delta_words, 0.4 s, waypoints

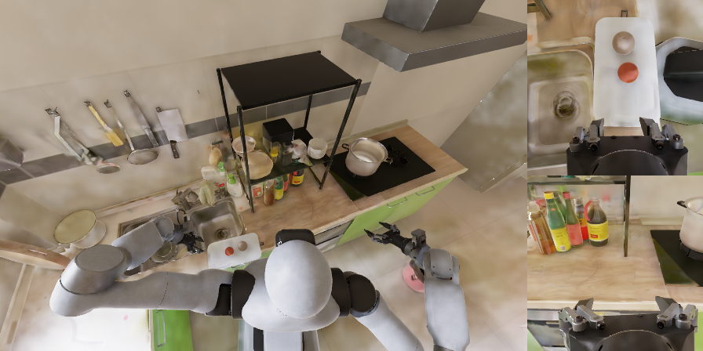R 509 935 433, -33 58 75, 92 -1 40, 90. L -319 1028 374, 32 94 9, 28 0 -96, 54. Camera 1167, -1 78 63, 100 1 0

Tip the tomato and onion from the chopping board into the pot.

L left 14 near 2 tipaway 0 open 1
